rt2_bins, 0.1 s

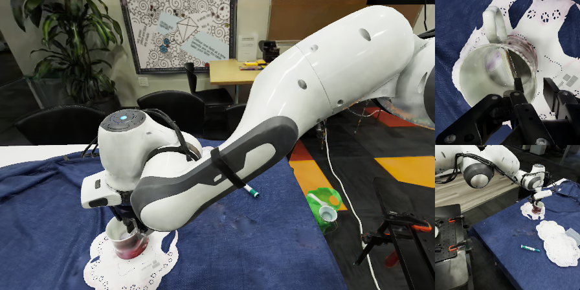R 816 112 93, 21 -2 -98, -98 7 -21, 30. Camera 502 352 579, 28 -78 -56, -94 -33 -2

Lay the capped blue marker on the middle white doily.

0 123 122 131 130 129 117 95
